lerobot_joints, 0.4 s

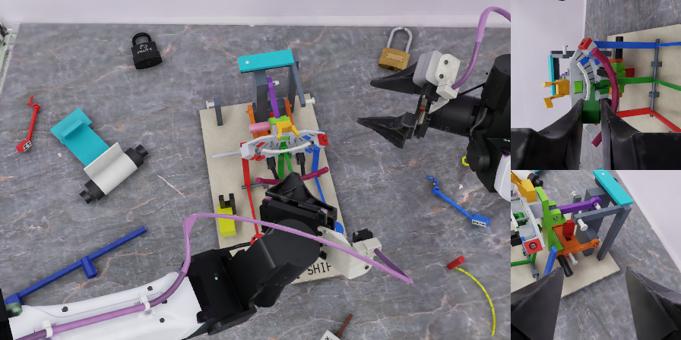R joints -2 99 60 20 -69 -32, 429 -165 211, 37 92 -11, 91 -33 24, 60. L joints -65 93 56 12 -31 59, 294 -48 196, 80 -48 -36, -46 -8 -89, 15. Camera 5 6 868, 42 1 -91, 0 -100 -1
{"right_j1.pos": -2.1, "right_j2.pos": 99.1, "right_j3.pos": 60.1, "right_j4.pos": 19.6, "right_j5.pos": -68.7, "right_j6.pos": -32.5, "right_grip.pos": 68, "left_j1.pos": -64.8, "left_j2.pos": 93.3, "left_j3.pos": 56.3, "left_j4.pos": 12.2, "left_j5.pos": -31.2, "left_j6.pos": 59.0, "left_grip.pos": 17}

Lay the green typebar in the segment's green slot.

{"right_j1.pos": -2.1, "right_j2.pos": 99.1, "right_j3.pos": 60.1, "right_j4.pos": 19.6, "right_j5.pos": -68.7, "right_j6.pos": -32.5, "right_grip.pos": 68, "left_j1.pos": -64.9, "left_j2.pos": 93.0, "left_j3.pos": 56.2, "left_j4.pos": 11.5, "left_j5.pos": -31.4, "left_j6.pos": 58.8, "left_grip.pos": 0}
